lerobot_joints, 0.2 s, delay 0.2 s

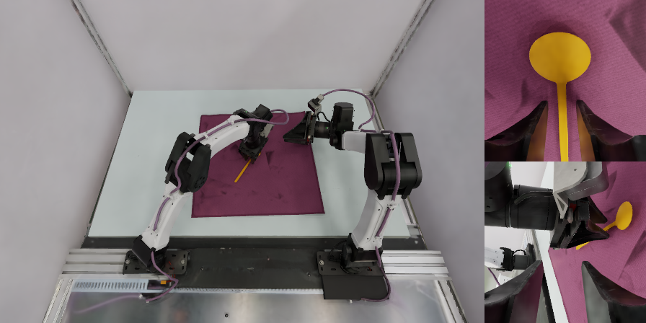R joints 1 115 64 18 -71 36, 407 -131 136, 26 95 -17, 35 -26 -90, 35. L joints -39 141 119 -55 -1 -6, 389 1 19, 20 -12 -97, -52 -85 0, 26. Camera -126 12 855, 51 2 -86, 1 -100 -2
{"right_j1.pos": 0.6, "right_j2.pos": 114.7, "right_j3.pos": 64.5, "right_j4.pos": 18.1, "right_j5.pos": -71.2, "right_j6.pos": 35.6, "right_grip.pos": 39, "left_j1.pos": -38.7, "left_j2.pos": 141.2, "left_j3.pos": 119.2, "left_j4.pos": -55.5, "left_j5.pos": -1.5, "left_j6.pos": -6.3, "left_grip.pos": 29}

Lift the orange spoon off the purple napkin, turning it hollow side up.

{"right_j1.pos": 0.6, "right_j2.pos": 114.7, "right_j3.pos": 64.5, "right_j4.pos": 18.1, "right_j5.pos": -71.2, "right_j6.pos": 35.6, "right_grip.pos": 40, "left_j1.pos": -38.7, "left_j2.pos": 141.2, "left_j3.pos": 118.9, "left_j4.pos": -55.3, "left_j5.pos": -1.5, "left_j6.pos": -6.3, "left_grip.pos": 29}
